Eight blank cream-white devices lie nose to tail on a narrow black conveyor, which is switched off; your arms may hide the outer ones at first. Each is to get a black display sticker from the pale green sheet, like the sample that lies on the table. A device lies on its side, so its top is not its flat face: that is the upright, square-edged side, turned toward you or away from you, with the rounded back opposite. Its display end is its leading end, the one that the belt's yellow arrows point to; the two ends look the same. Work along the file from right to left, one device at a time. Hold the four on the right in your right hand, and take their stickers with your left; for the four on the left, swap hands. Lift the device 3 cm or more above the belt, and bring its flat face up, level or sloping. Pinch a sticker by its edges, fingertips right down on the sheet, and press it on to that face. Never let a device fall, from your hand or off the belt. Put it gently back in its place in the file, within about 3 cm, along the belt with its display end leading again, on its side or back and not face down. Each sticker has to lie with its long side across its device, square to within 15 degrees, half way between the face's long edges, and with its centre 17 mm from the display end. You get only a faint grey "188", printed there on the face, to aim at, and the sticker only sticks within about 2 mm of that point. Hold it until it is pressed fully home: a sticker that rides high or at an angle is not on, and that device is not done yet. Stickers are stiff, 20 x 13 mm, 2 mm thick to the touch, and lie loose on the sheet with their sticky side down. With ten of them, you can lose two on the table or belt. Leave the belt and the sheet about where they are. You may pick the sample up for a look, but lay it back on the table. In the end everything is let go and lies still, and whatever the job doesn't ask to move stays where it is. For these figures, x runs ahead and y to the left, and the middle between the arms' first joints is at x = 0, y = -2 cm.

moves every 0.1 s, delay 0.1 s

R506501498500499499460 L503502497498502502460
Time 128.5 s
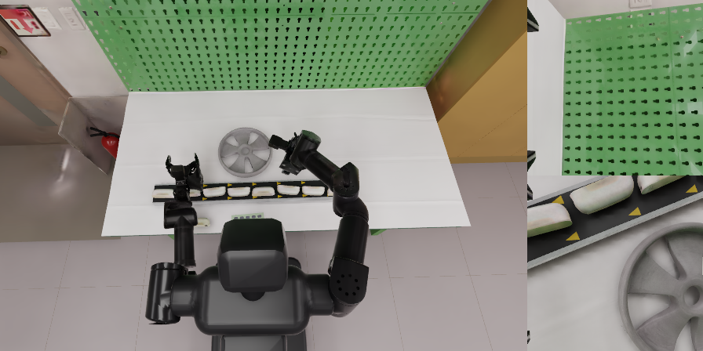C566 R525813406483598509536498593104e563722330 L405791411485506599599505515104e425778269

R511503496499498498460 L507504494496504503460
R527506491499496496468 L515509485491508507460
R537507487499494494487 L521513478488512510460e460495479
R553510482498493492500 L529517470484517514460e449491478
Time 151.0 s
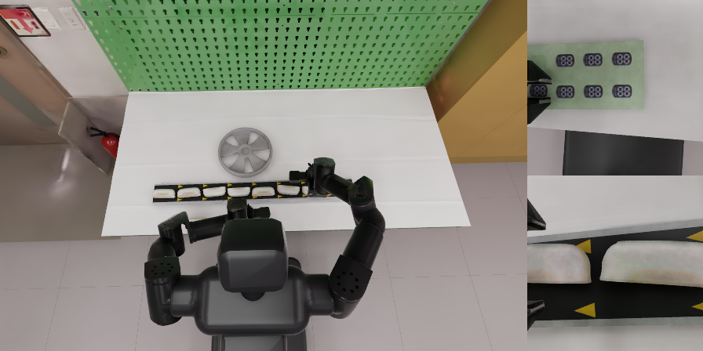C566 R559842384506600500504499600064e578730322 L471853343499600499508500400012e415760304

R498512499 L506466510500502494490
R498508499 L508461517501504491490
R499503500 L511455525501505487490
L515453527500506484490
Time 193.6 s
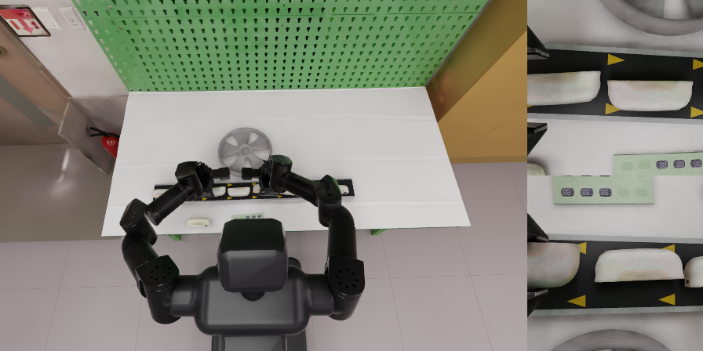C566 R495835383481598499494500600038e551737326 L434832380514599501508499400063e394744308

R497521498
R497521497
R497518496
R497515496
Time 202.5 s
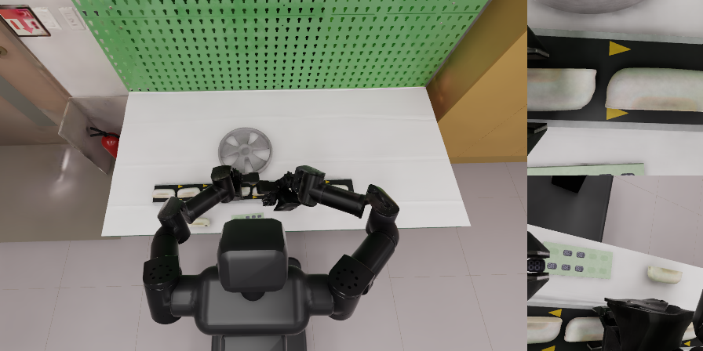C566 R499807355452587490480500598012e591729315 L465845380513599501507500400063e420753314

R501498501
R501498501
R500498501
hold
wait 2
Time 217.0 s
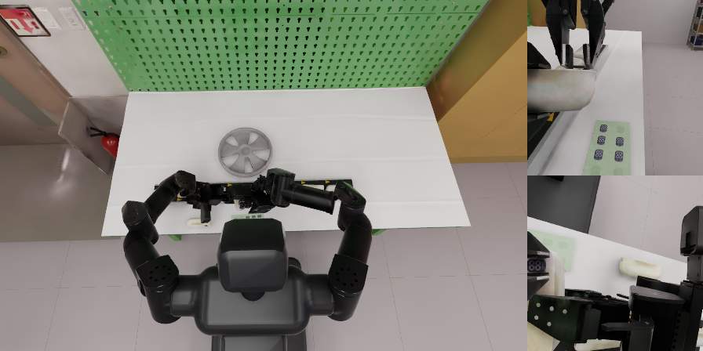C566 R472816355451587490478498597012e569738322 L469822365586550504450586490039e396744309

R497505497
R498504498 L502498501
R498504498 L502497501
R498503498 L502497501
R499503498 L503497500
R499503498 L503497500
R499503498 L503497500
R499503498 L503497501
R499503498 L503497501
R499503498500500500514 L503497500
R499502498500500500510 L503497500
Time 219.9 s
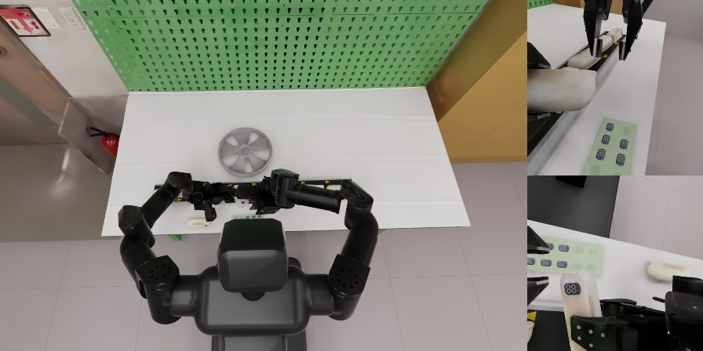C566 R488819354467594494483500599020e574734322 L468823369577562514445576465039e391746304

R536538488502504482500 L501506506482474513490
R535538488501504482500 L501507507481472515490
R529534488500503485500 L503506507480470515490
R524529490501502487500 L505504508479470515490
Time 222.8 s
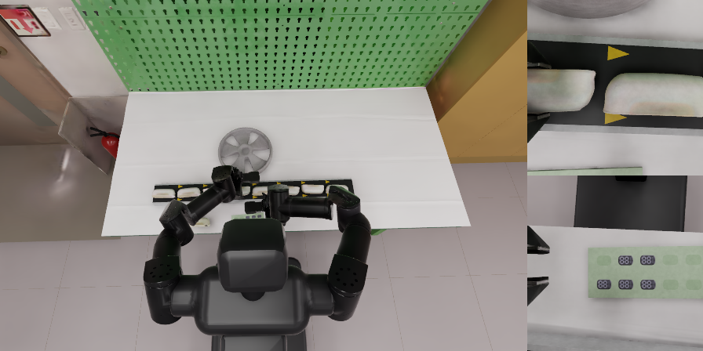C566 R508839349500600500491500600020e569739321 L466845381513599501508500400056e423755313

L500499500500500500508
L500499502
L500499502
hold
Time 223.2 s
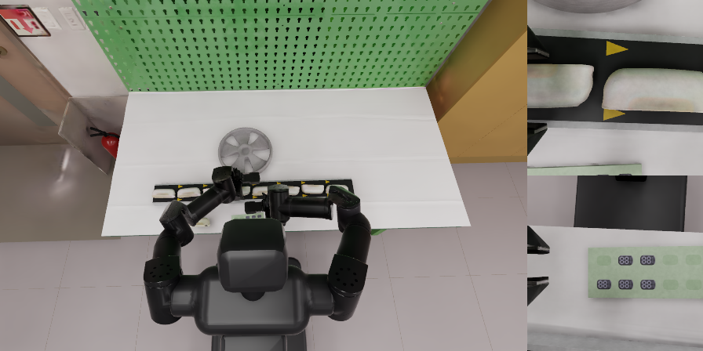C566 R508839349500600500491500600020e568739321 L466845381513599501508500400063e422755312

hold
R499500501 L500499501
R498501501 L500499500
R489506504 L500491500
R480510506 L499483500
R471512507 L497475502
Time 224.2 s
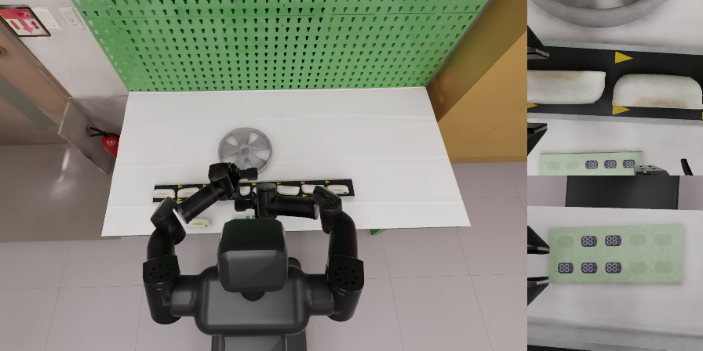C566 R495846354500600500492500600020e554744322 L460833381511599500509499400063e414752313

R493502499 L454498501500497505500
R498500499 L452500500500497506500
L454500499500498505500
L463501499499498504500
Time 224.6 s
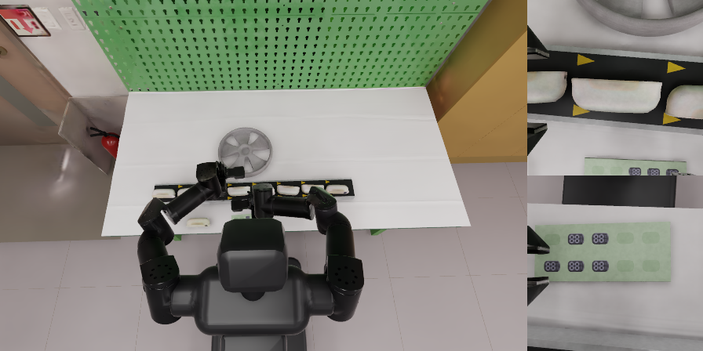C566 R493846354500600500491500600020e551744322 L442832381505600501512500401063e405750311

L470501498499498503500
L485501499
L493501499
L499501498
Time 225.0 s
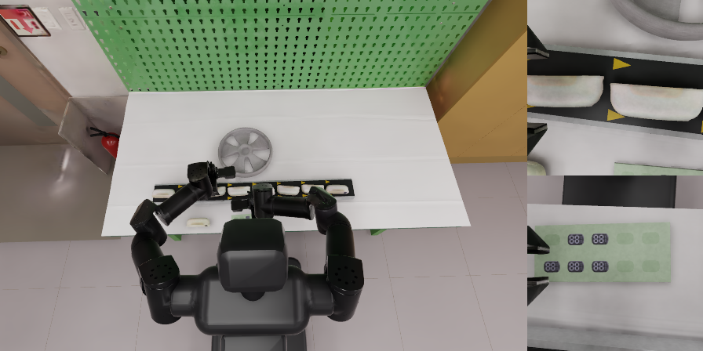C566 R493846354500600500491500600020e551744322 L435832380502600500514500401063e401749309

Re501504497 L499501498
Re501504497 L500501498
R500501498 L500501498
hold
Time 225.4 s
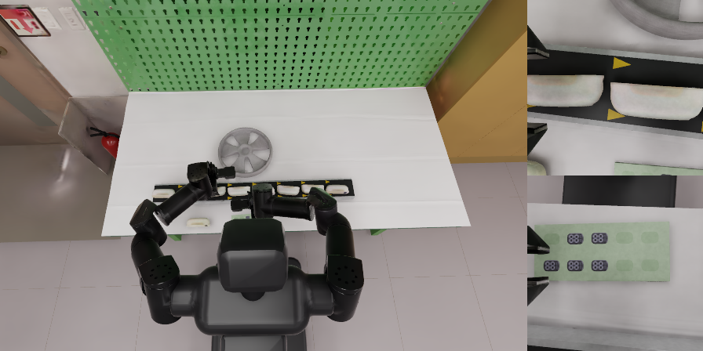C566 R492846354500600500491500600020e551745321 L435832380502600500514500401063e401749309

hold
hold
hold
hold
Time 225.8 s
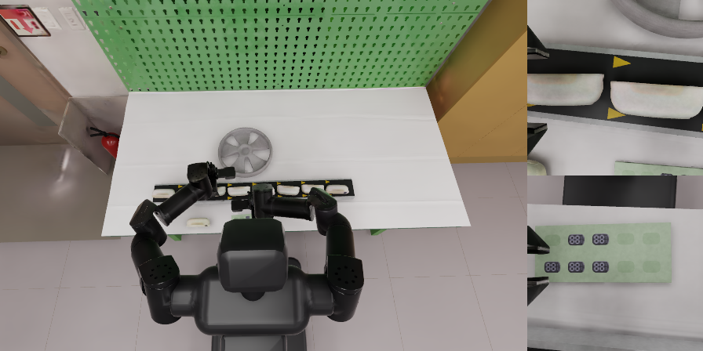C566 R493846354500600500491500600020e552745321 L435832380502600500514499401063e401749309

hold
R500501501
R500502501
R499505501
R498507501
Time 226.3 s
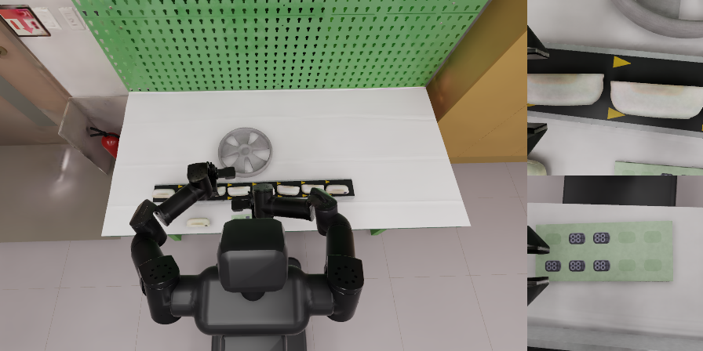C566 R493847354500600500491500600020e551746321 L435832380502600500514499401063e401749309

R497509500
R498511499
R499512498
R499512498
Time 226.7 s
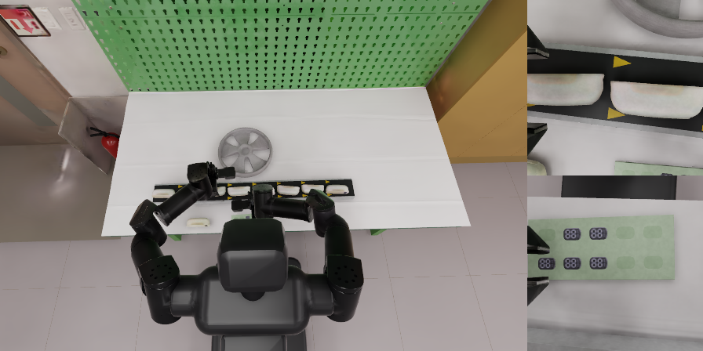C566 R493851355500600500492500600020e549747320 L435832380502600500514499401063e401749309

R499510499
R498509499
R498506499
R498505498
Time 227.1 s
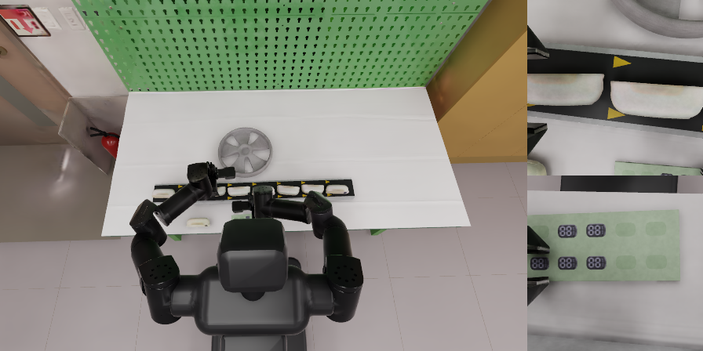C566 R493854355500600500492500600020e548748319 L435832380502600500514499401063e401749309

R499503499
hold
hold
hold
R500501499500499500480 L500503501
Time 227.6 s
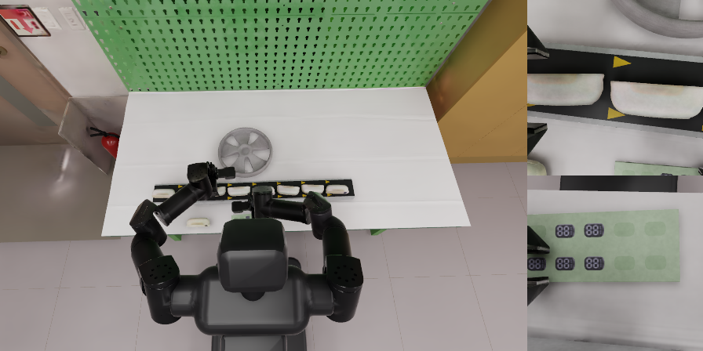C566 R493854355500600500492500600020e548749319 L435832380502600500514499401063e401749309

R500501499500499500480 L500506501
R500502498499500500489 L501512500
R500501498499500500490 L502516500501501500500
R500500498500500500490 L501520499
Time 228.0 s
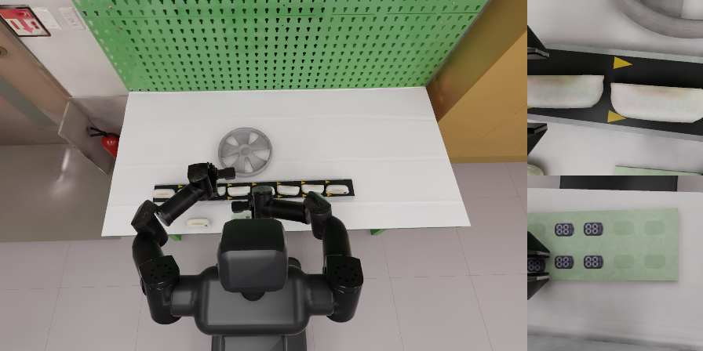C566 R492854355500600500491500600012e548749319 L434836381502600501514501401063e402750309

R500498498 L501521498
R501488498 L501520498
R502478500499500501490 L502518499
R501465504499499506490 L501512499
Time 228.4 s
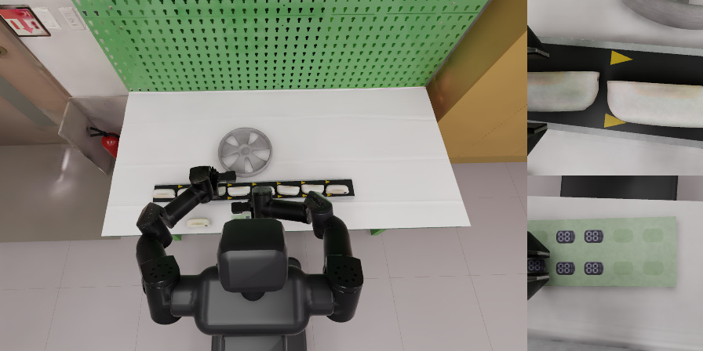C566 R492851353499600499490501600012e552747320 L434843380501600501513501401063e405752309

R503457506500498510490 L501506499
R508451508500498514490e552482499 L501503500
R510449508499498517490e556482494 L502501500
R513448508499498518490
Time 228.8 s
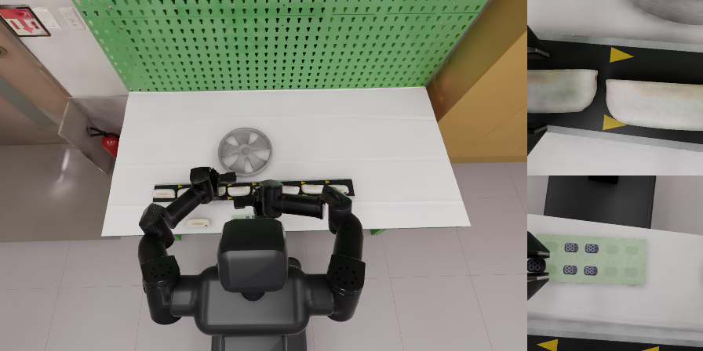C566 R490832354479598496485501599012e566741321 L434845380501600501513501401063e407753309

R513447507498497518490
R512451508499498517490
R512456508500499515490
R510470504499499510490
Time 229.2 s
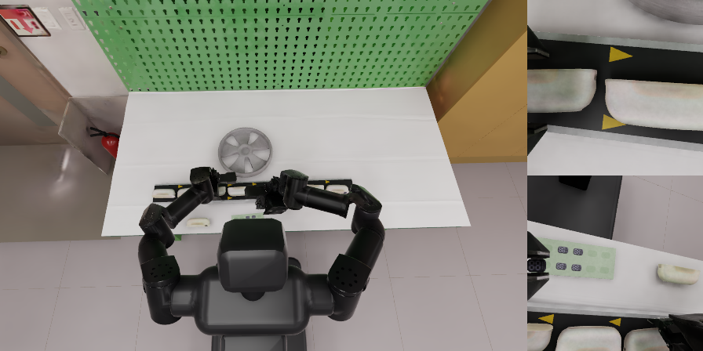C566 R492812355456589491480500598012e582735318 L435845380502600501514500401063e407753309

R508480504499500506490
R503490502500500503490
R501495502
hold
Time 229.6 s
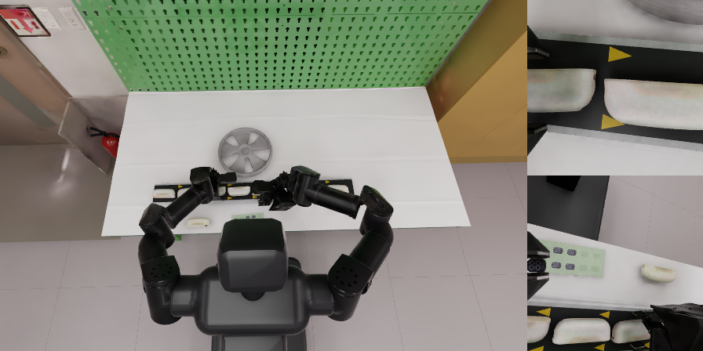C566 R494807356451587490480500598012e587733315 L435845380502600501513500401063e407753309

hold
hold
L500500500500500500460
L500500500500500500460
L500500500500500500460
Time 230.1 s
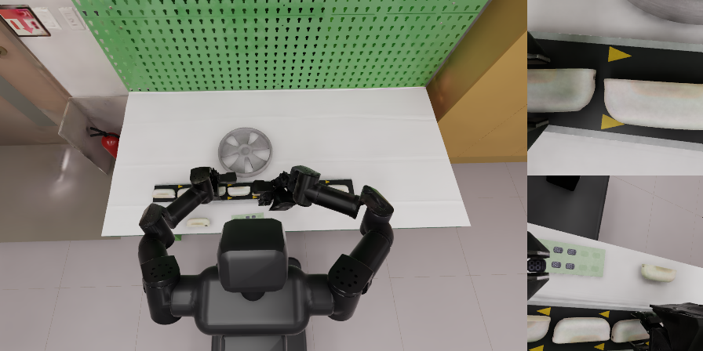C566 R494807356451587490480500598012e588733315 L435845380502600501513500401039e407753309

L500500500500500500462
L500500500500500500462
L500500500500500500462
L500496500
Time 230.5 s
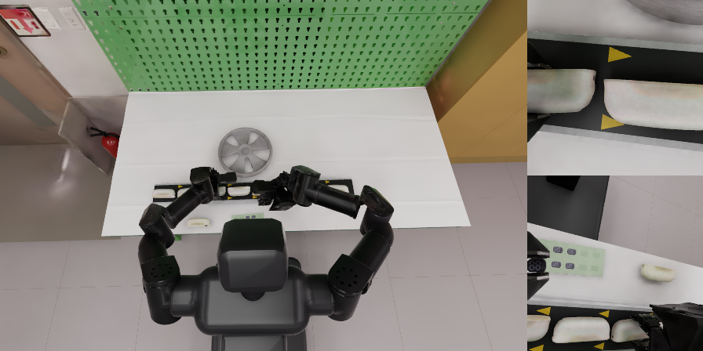C566 R494807356451587490480500598012e588733315 L435845380502600501513501401039e406753309

L500491500
L499479500
L498470502
L502467503504504498490
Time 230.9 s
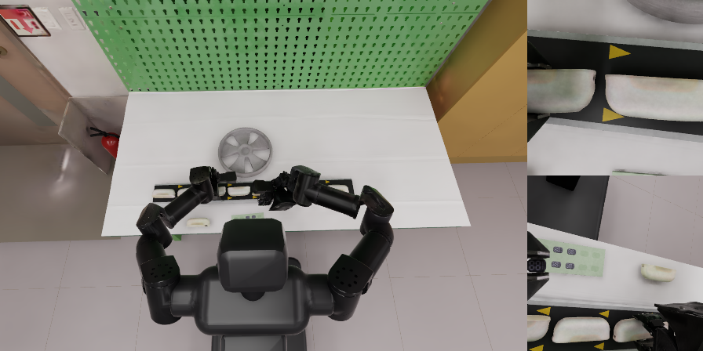C566 R494807356451587490480500598012e588733315 L435839379502600499514499401039e402751308

L506468502506507496490
L510477497509513494490
L514487494512518491490
L517494488514522489490
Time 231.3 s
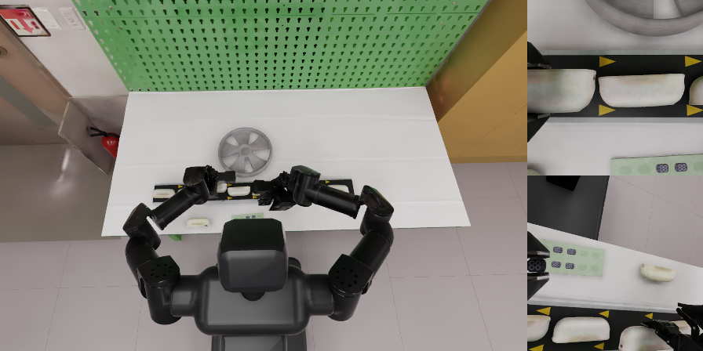C566 R494807356451587490480500598012e587733315 L440829379512599512496513401039e393749303

L519495486516525487490
R496500500 L523494484518529485490
R492500500 L523495483519530485490
R486501500 L522495483520531485490
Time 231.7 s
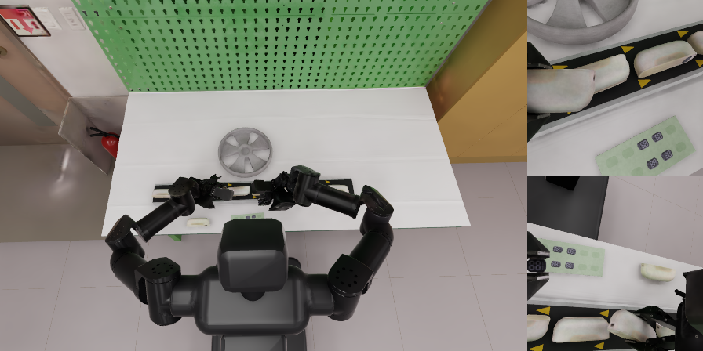C566 R493807356451587490480500598012e586733316 L451826375540587528463544418039e383747294

R482501500 L522496483520531485490
R478500500 L520497484519530485490
R476500500 L520497486519529486490
R477500500 L518496491517525488490
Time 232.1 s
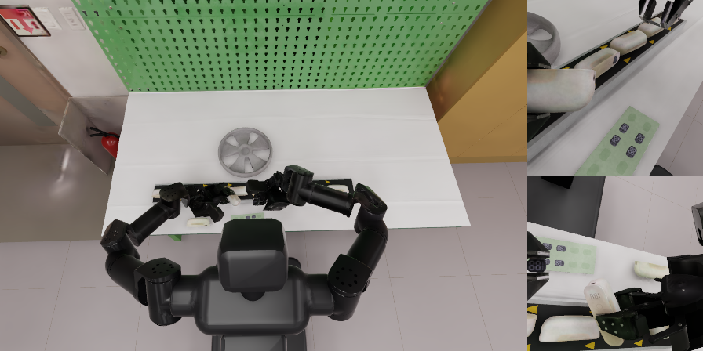C566 R486807356451587490480500598012e582734318 L462824368571566527447574458039e383747293

R478501499 L517495493514522489490
R481501499 L514495496512517491490
R484500499 L511495499509513493490
R490500499 L506497500505508496490
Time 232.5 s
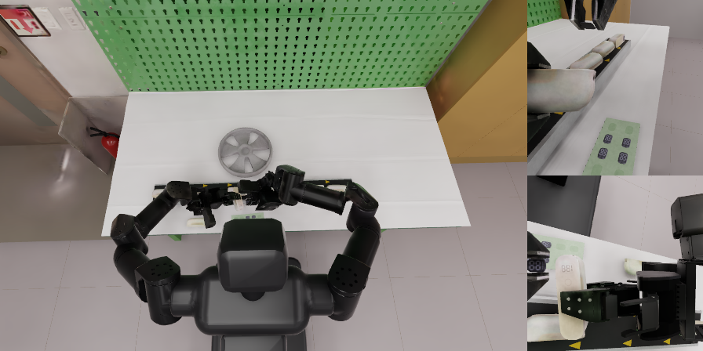C566 R479807356451587490480500598012e577735320 L469822365584551516451586486039e387747299

R494501499 L503498502503503499490
R498501500 L501498502
L501498501
hold
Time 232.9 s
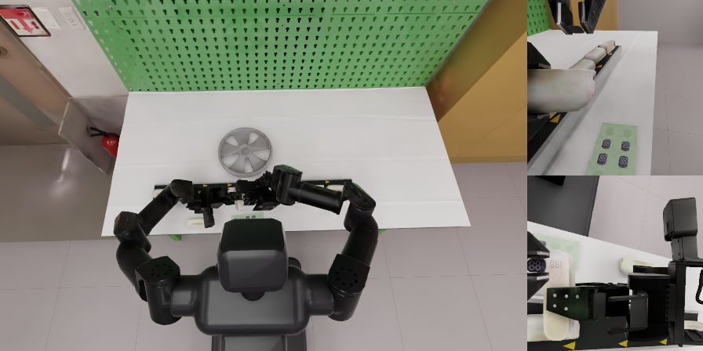C566 R478807356451586490480500598012e575736321 L470822365585550515451587490039e389747301

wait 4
R498503499
R496506498501499500490
R492510497
R490514496501497500490
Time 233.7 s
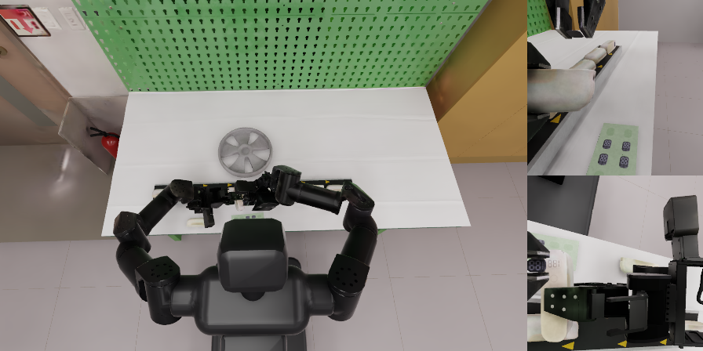C566 R476809356451587491480499598012e574737321 L470821365585550515451587490039e389747301

R491515495
R492513496
R493511497
R494510498
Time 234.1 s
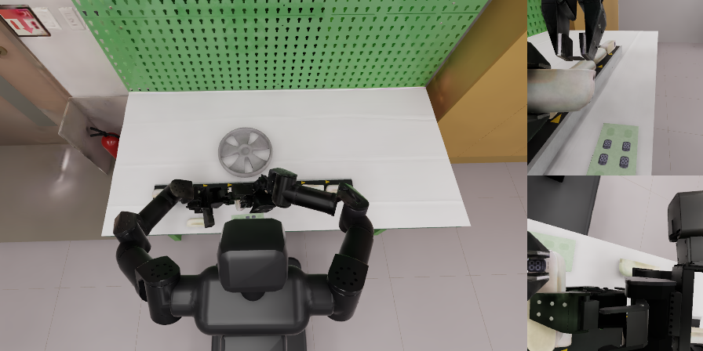C566 R473814355451587490478498597012e571739321 L470821365585550515451587490039e389747301

R495509497
R495508496
R496506496
R497506495
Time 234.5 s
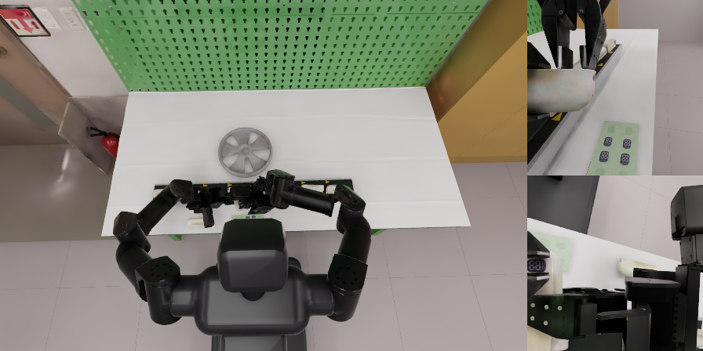C566 R472816355451587490478498597012e569740321 L469822365585551515450586490039e389747301

R498505495 L502498500
R499504495 L503497500
R499503496 L503497500
R499503496 L503497500
R499503496 L503497500
R499503496 L503497500
R499503496 L503497500
R499503496 L503497500
R499503496500499500514 L503497500
R499503497500499500510 L503497500
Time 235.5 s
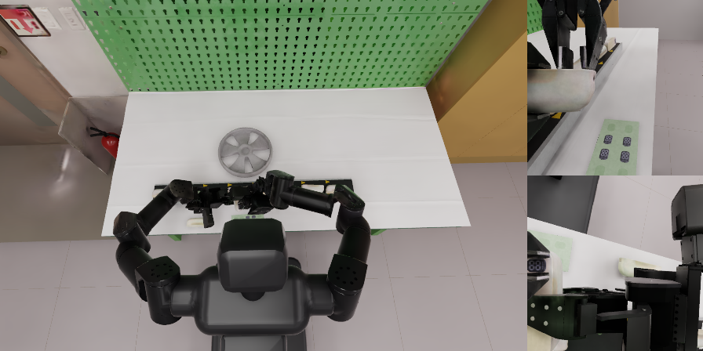C566 R472816355451587491478498597013e569740321 L469822365585551515450586490039e389747301

R502497498500499500507 L503497500
R506492499 L502497501
R510485500 L501498501
R512481502
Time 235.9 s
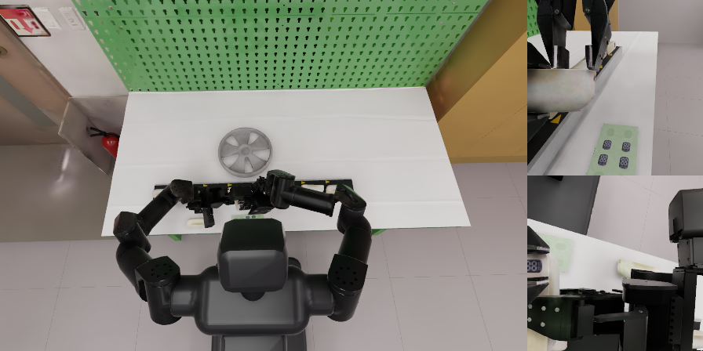C566 R473814354451586490477498597020e571739321 L470820365586549515452587490039e389747301

R511482505 L496504499
R510487504 L496504499
R506493502 L497504499
R503497502 L498503499
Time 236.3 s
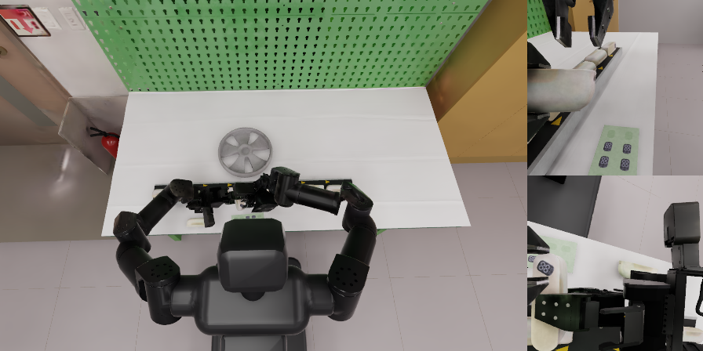C566 R476808355451586490477498597020e574736321 L470821365585550515451587490039e389747301

R502499501 L499502499
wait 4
R500500501498504500500
R499501500495508499500
R498504499491514499500
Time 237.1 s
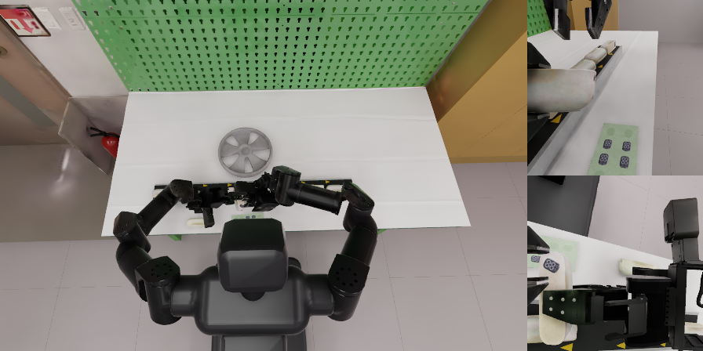C566 R477808356451587491483501598020e574737321 L469821365585550515451587490039e389747301

R496506498489519499500
R495508497487522498500
R494509495486521498500
R492510494489515499500
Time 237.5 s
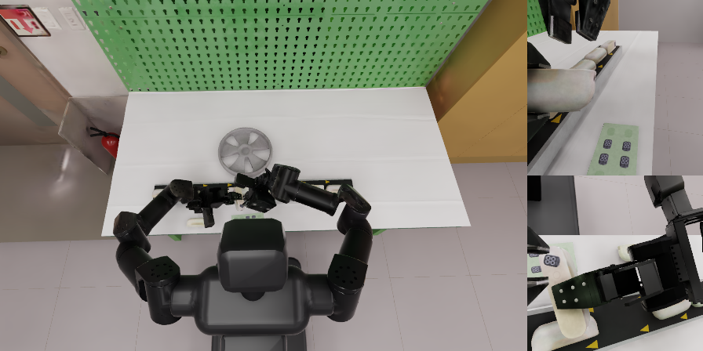C566 R476809357451587492513517598020e570741320 L469821365585550515451587490039e389747301

R492511493492510500500
R492511494496505500500
R493511495
R493510496
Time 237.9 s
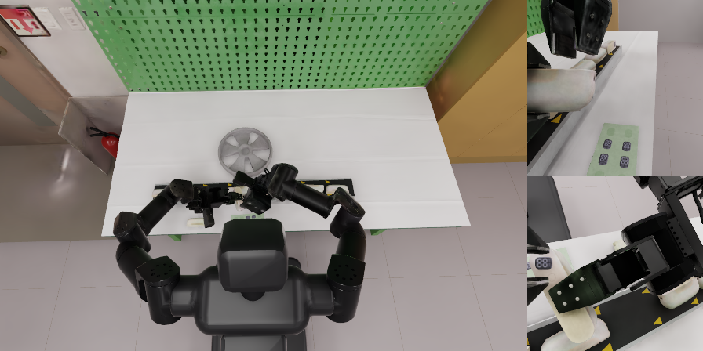C566 R474813355451586490522523595020e566746318 L470821365585550515451587490039e389747301

R494510498
R496508498
R497506498
R498504498
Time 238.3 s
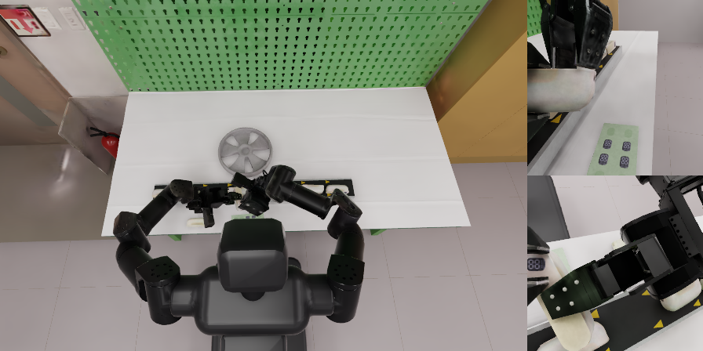C566 R473815355451586490522523595020e565747318 L470821365585550515451587490039e389747301

R499503498
R499502499
R499502499
R499502499
R499502499
R500502499
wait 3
R500501499500500500480
R500501499500500500480
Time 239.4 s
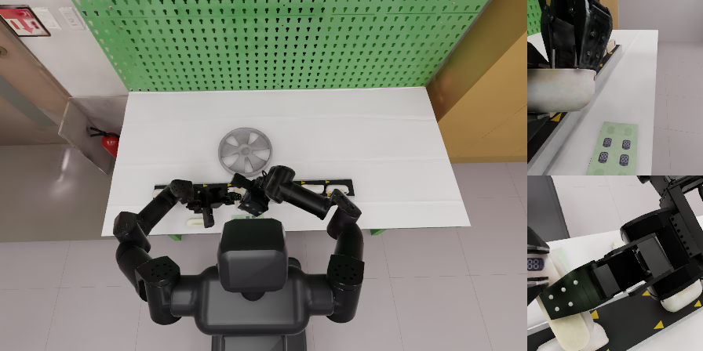C566 R472816355451586490522523595012e564747318 L469822365585551515450586490039e389747301

R500500499500500500489
R500500500500500500490
R500500500500500500490
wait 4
R503495500
R506491501
R511483503500499500490
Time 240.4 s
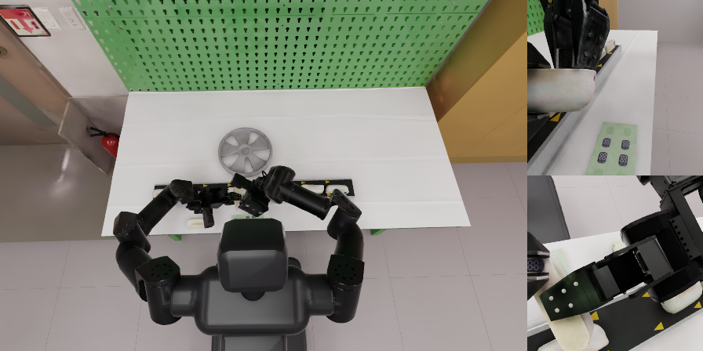C566 R473815354451586490522523595012e566746318 L470821365586549515452587490039e389747301

R514477504501498500490 L498502502
R512479505505493501490 L496504502
R510485505508489501490 L496504501
R508492505510485501490 L497503499
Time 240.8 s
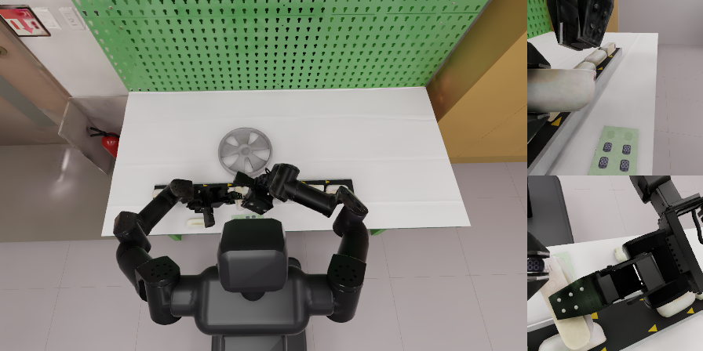C566 R476809354451586489512519597012e570742319 L470821365586549515452587490039e389747301

R506495506512482502490 L498503499
R506496506512483501490 L499502499
R505496506511485501490
R503496506508489501490
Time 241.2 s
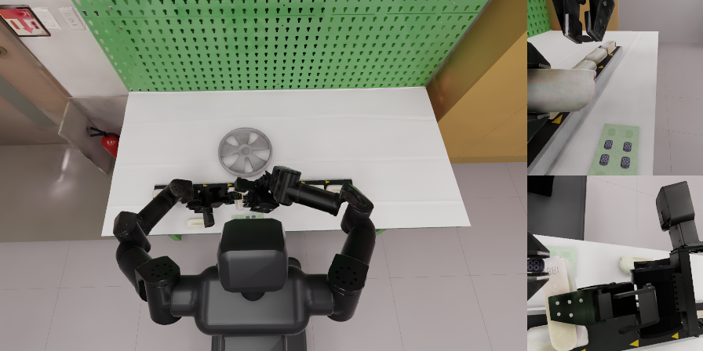C566 R477808355450586490486504599012e574738320 L469821365585550516451587490039e389747301

R503497504505493500490
R503497504502497500490
R502497504
R502498504
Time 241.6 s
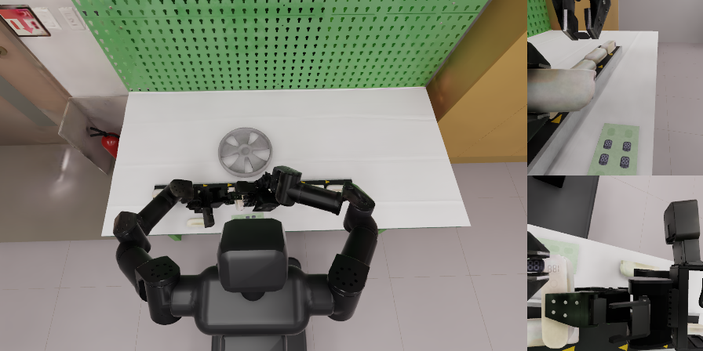C566 R477808355451586489480501598012e575736321 L469821365585550515451587490039e389747301

R501498502
R501498502
R501498502
R501498501
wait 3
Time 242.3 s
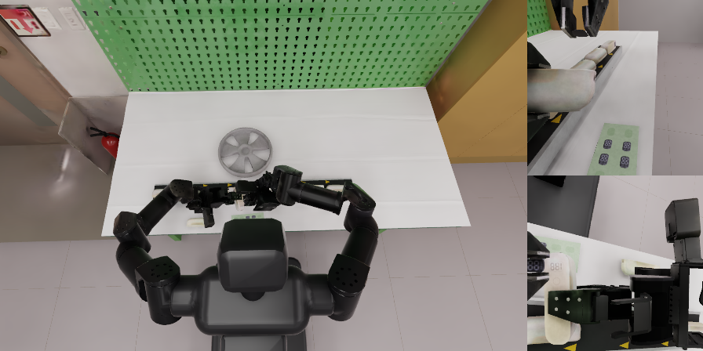C566 R478808356451586490480500598012e575736321 L469821365585550515451587490039e389747301

R497502500501499500490
R495504500
R491509498502497500490
R488513497502496501490
R489514495501497501490
